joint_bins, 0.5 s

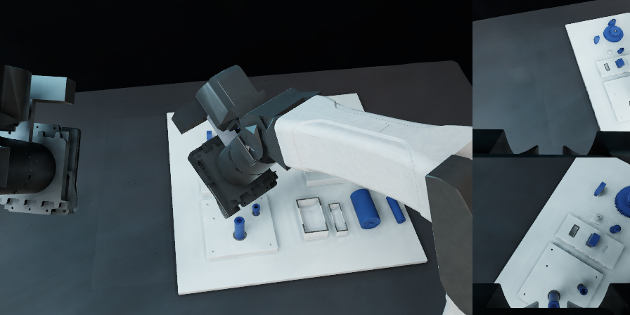R joints 31 96 70 -35 -1 0, 320 -59 86, 41 26 -88, 51 -86 -2, 34. L joints -16 73 67 -46 0 0, 297 169 178, 59 -16 -79, -26 -97 0, 30. Camera -112 -3 708, 64 -9 -76, -15 -99 -2

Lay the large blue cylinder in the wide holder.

113 122 128 112 138 177 117 128 128 128 128 128 128 102
